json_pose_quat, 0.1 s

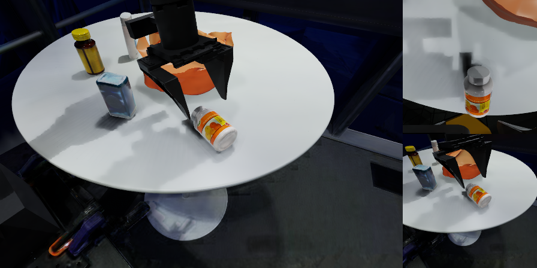R 359 -193 100, 4 -21 -98, 97 -24 9, 74. Camera 149 -347 312, 53 40 -75, 64 -77 3
{"arm": {"position": [0.359, -0.193, 0.100], "rotation": [0.096, 0.787, 0.608, -0.046], "gripper": 0.074}}

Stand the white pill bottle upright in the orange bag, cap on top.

{"arm": {"position": [0.369, -0.198, 0.100], "rotation": [0.105, 0.785, 0.610, -0.028]}}
